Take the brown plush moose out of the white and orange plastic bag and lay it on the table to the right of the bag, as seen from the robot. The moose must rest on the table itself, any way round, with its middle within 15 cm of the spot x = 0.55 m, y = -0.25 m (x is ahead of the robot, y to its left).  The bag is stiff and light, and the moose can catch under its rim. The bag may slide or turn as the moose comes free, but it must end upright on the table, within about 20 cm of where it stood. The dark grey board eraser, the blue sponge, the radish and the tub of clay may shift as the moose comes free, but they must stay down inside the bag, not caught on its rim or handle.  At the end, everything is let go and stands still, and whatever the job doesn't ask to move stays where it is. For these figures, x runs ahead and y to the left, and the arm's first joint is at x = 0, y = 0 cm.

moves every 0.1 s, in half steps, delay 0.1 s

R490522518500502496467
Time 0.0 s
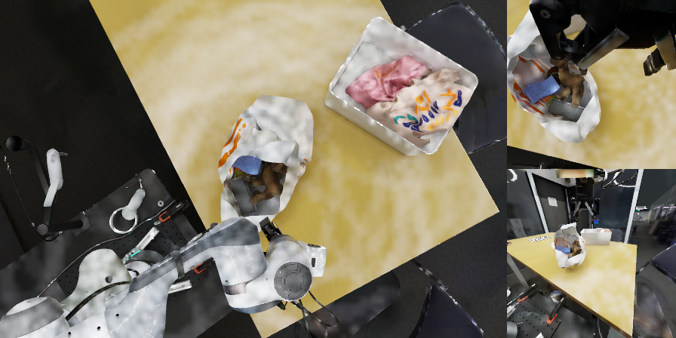C586 R519765222499599512440490579082e406684176

R479544534499504491467
R480544536498506489470
R468550543497508488481
R463550547498508485490
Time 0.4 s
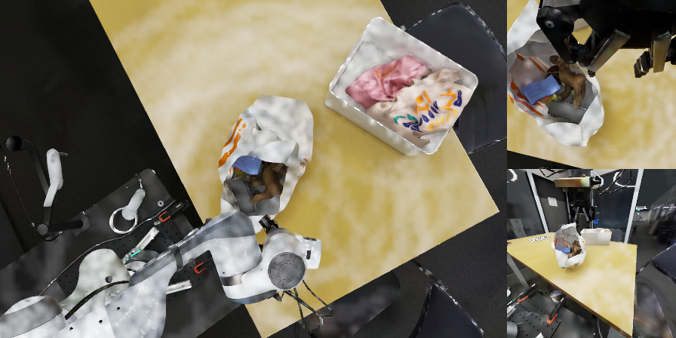C586 R518771226501599512441491580055e405684177

R456554551497510480500
R464538537498508485500
R461540536498508485500
R463542539498508482500
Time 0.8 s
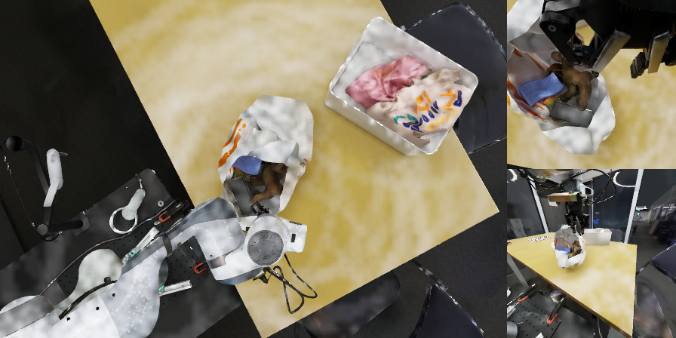C586 R513780234507599510443496582050e403684177

R459552547497510480500
R466540536498508485500
R469544533499508487500
R478544528500508486500
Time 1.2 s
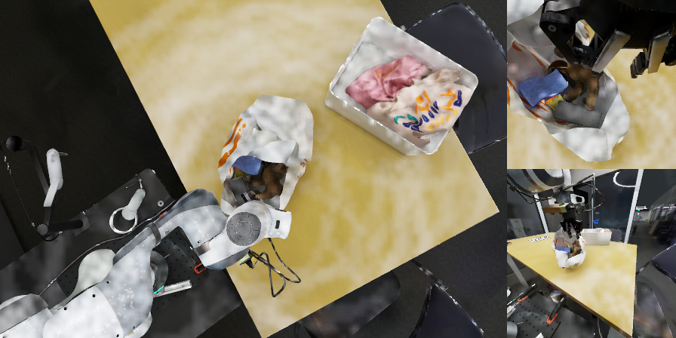C586 R508787241514599508445501584050e402684178

R480546529499508484500
R482546528499506487500
R488536522498506489500
R495532515497504492500
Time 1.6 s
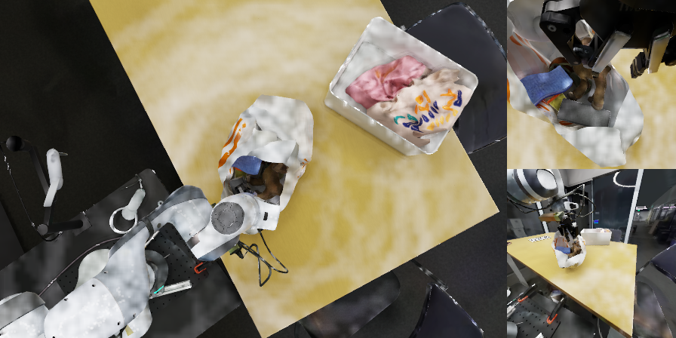C586 R505794245520598507448504585050e401684180

R502526511499504494500
R504524507500504496500
R506522506500504496500
R506520506500504496500
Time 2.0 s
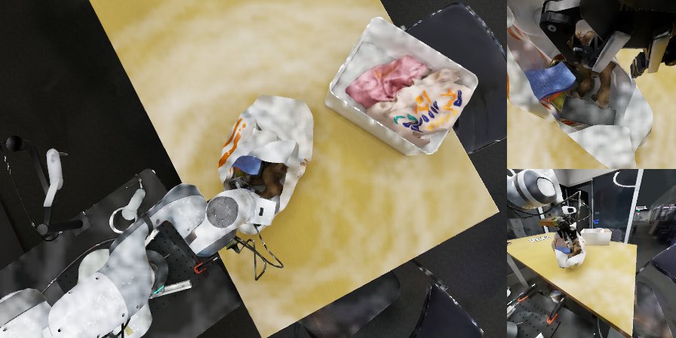C586 R504798247521597507448505586050e403684181

R506520506500502496500
R503520505
R505516504
R506510501
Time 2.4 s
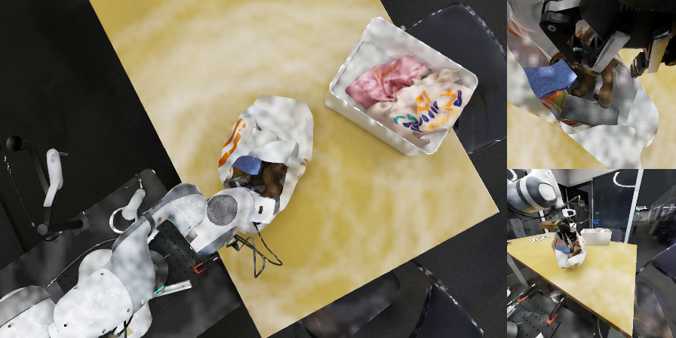C586 R504801248522597507449505586050e405683183

R506504499
R506502499
R506500499500504496500
hold
